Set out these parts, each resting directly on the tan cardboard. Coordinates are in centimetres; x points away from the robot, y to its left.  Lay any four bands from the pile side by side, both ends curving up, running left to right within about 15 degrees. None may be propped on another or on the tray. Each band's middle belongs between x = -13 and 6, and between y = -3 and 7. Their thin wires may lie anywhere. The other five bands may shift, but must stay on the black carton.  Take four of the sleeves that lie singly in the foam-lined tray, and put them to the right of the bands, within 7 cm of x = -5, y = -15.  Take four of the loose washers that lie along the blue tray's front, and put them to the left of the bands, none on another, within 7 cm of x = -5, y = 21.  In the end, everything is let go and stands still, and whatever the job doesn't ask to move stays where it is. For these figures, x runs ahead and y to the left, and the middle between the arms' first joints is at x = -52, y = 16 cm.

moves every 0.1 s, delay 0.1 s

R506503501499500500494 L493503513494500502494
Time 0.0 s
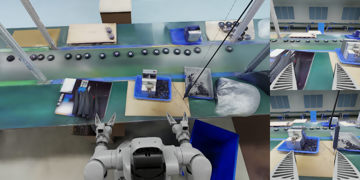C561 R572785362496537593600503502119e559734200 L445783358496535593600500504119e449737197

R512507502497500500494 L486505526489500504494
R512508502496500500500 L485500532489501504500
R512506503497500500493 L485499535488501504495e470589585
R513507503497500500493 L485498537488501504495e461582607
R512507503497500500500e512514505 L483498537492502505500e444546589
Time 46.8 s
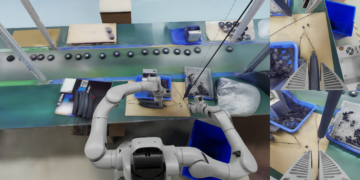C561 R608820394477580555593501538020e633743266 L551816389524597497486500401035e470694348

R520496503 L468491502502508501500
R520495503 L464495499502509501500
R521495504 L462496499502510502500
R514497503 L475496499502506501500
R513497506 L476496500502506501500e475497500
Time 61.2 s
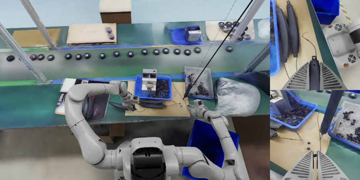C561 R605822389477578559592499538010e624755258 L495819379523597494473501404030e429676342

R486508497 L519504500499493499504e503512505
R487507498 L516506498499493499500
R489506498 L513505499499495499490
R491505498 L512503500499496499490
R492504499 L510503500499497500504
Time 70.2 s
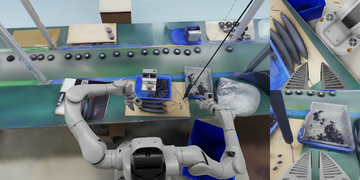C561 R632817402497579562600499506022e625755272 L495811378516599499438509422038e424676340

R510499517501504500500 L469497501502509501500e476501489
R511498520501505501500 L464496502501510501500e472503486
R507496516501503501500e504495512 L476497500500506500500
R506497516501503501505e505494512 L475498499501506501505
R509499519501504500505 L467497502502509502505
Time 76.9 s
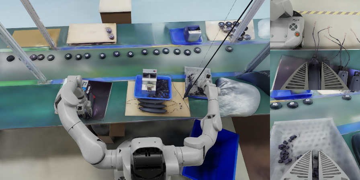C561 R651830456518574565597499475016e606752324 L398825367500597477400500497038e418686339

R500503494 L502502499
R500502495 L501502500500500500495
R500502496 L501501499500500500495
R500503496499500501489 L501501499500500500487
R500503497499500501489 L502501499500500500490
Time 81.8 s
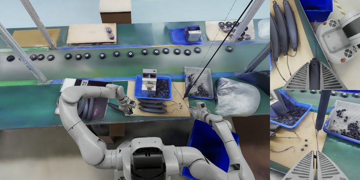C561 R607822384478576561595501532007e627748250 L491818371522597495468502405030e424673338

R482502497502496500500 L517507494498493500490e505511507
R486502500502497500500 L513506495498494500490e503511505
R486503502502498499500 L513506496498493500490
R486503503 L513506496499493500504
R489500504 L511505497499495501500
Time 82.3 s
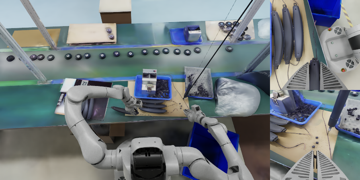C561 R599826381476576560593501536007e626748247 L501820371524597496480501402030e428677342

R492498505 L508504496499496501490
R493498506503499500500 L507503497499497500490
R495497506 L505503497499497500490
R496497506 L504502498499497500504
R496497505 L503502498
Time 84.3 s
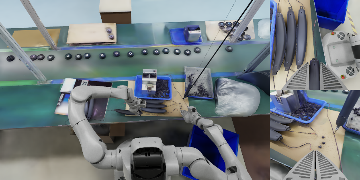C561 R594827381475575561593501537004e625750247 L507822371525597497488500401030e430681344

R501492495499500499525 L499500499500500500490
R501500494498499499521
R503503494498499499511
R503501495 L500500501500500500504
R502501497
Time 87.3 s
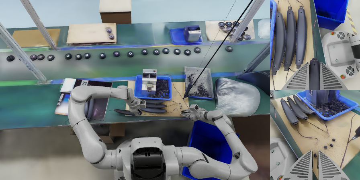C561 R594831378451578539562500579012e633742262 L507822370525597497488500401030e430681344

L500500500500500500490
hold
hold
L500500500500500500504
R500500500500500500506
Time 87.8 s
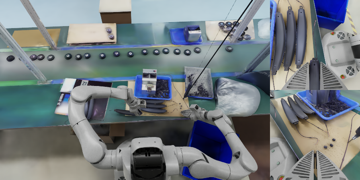C561 R594831378450578539561500579005e633742263 L507822370525597497488500401030e430681344

L500500500500500500490
hold
hold
R499498501 L515500497500500500504
R498496502 L530501494
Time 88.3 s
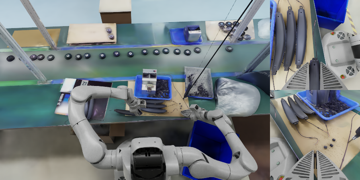C561 R594831378450578539561500579005e633742263 L509821371525597497488500401030e432681344

R498496502 L530503492499500500490
R497495505 L529504491
R495495508 L532504492
R494496508e498506505 L529504492500501501504
R494499508e497508505 L529504491e522515505
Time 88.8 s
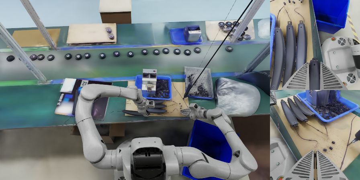C561 R592829380451578538561500579005e633743265 L525822369525597497487500401030e443684348

R494501508 L533503491500500501490e523516505
R495500507 L528506491
R499501506 L528505490
R499502503 L532503491499501501504
R499502502 L530503492
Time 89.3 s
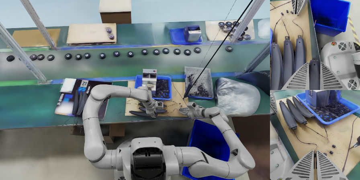C561 R590830382450578538561500579005e632745267 L540822367525597497487501401030e454689350

Re496507499 L531503491499500501490e526513499
R500501501e496507499 L533503490e527515498
L529505490
L515509495500501500504
L505512500
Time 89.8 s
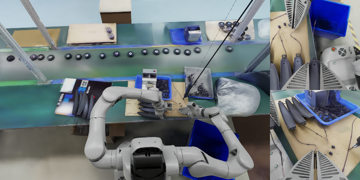C561 R590830383450578539561499579005e631746267 L555823364525597497487500401030e466694349

R500502498500500500514 L500513502500500500490
R500501499500500500510 L501511503
R500500499500500500505 L501509503
L501508502499500500504
R503495497 L501506501
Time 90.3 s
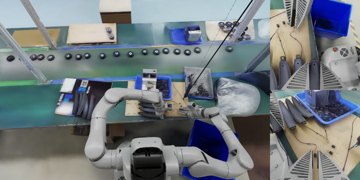C561 R590831383450578539561500579015e631746266 L555828366525597497487500401030e469697349

R507489495 L501504501500500500490
R513484488499500500509 L500502501
R519480482499500500510 L500502502
R518485482499500500506 L500502503500500500504
R519489480498500500524 L500502501
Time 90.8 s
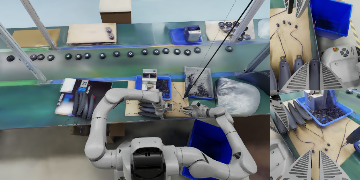C561 R597822379451578539561499579024e632743262 L556829367525597497487500401030e470698349

R522486482499500500523 L500501501500501500490
R522486483500500500513
R514493488
R511495491500500500524 L500501501500500500504
R512492492500500500523
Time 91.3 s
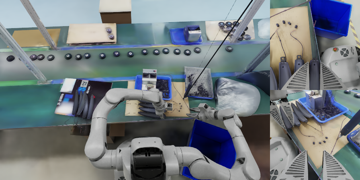C561 R605816373450578538561500579051e632742257 L556829367525597496487499401030e470698349

R513492493500500500513 L500501501500500500490
R510494494
R508495495
R507496496e504490495 L499500501500500500504
R506497497e504488496
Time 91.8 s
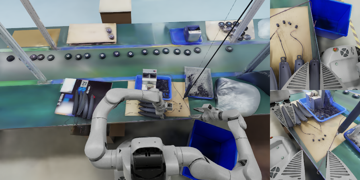C561 R610812371450578538561500579069e633741255 L556829367525597496487499401030e470698349

R504498496 L500500500500500500490
R504497498
R503496498
R503496498 L499500500500500500504
R502497499e503492497
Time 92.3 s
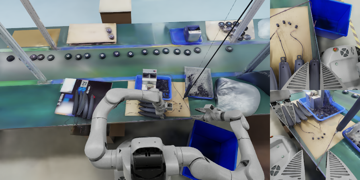C561 R612811369451578538561500579069e634738254 L556829367525597496487499401030e470698349

R501498500e503492498 L500500500500500500490
hold
hold
R500498503 L500500500500500500504
R500497503
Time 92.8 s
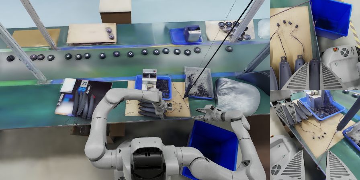C561 R613811368451578538561500579069e634736254 L556829368525597496487499401030e470698349

R500498502 L500500500500500500490
hold
hold
L500500500500500500504
hold
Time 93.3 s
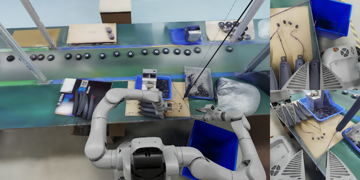C561 R613811369451578538561500579069e634736254 L556829368525597496487499401030e470698349

L500500500500500500514
L500500500500500500505
hold
hold
hold
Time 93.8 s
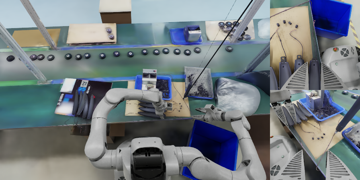C561 R613811369450578538561500579069e634736254 L556829368525597496487499401035e470697349

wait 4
L499496500
L498491500
L493474503500498501500
L488460505500496501500
L487472514501489502500
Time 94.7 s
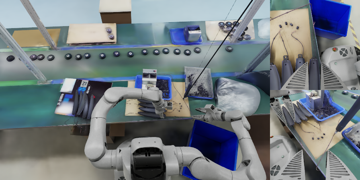C561 R613811369450578538561500579069e634736254 L554821368525597497489499401035e468695349

L488489520501482503500
L488499520500479503500
L488502518499479503500
L488503517499479503500
L489503516500480502500
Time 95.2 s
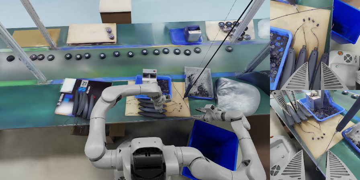C561 R613811369450578538561500579069e634736254 L550817378521598506519502402035e465695350

L490504515500480502500e503501500
L490504516500479501500e505495499
L495496525503479500500
L494496524503479499500
L492500522502479499500
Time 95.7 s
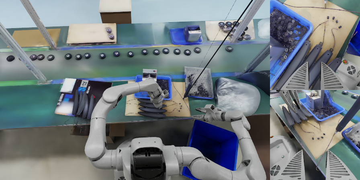C561 R613811369450578538561500579069e634736254 L545818389515598515556505417035e465697350

L492501521501479499500
L492501520502479498500
L493501520502479498500
L493501518502480497500e497495500
L493501519502480497500e498492500
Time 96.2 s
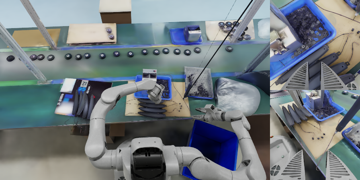C561 R613811369450578538561500579069e634736254 L540819398510597523582505442035e462700350

L494495524504479496500
L494496522504479496500
L493500518503480496500e497499500
L494501517503480495500e500496500
L495499521504482495500
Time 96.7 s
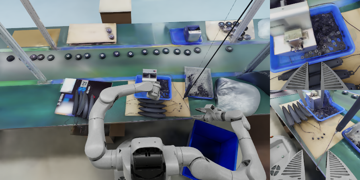C561 R613811369450578538561500579069e634736254 L536818408506595532596504472035e461699350

L496501518503485496500
L497505509501490498500
L500507505500495498500e510493498
L501509503e513489497
L503502508
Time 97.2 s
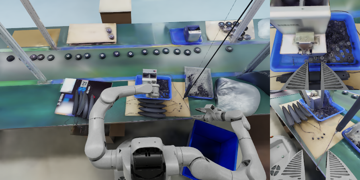C561 R613811369450578538561500579069e634736254 L534821414503593535599500489035e463699350

L504502506
L502505503
L501506501e512494497
L501507501e513492497
L504500506
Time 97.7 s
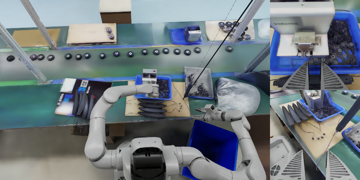C561 R613811369450578538561500579069e634736254 L534824416504593536599500489035e467698349

L503500503
hold
hold
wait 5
L500504501500499500485
L500508502500499500485
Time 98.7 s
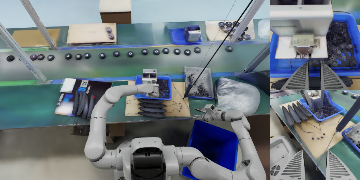C561 R613811369450578538561500579069e634736254 L534824417504593536599500490031e469697349

L501510501500499500494
L501510501
L500506501
L499505501
L500506502e506499498
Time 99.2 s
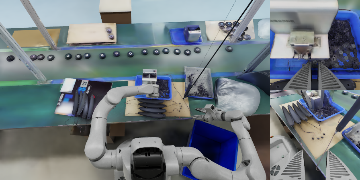C561 R613811369450578538561500579069e634736254 L534829417504593536600499491019e471700349

L500505502e507499498
L502501502
L501502502
L500503502
L500503501
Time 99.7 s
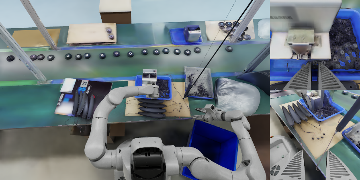C561 R613811369450578538561500579069e634736254 L535831418504593536600500491019e473700348

L500502500
L500502500
hold
hold
hold
